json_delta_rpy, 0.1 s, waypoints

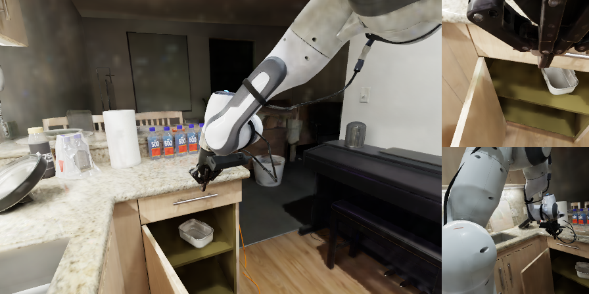R 671 173 31, 31 13 -94, 19 -98 -8, 0. Camera 9 418 356, 87 -42 -25, -44 -90 -3

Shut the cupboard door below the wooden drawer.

{"arm": {"position": {"x": -11.1, "y": 13.2, "z": -2.2}, "rotation": {"roll": -0.8, "pitch": -0.5, "yaw": -0.7}}}
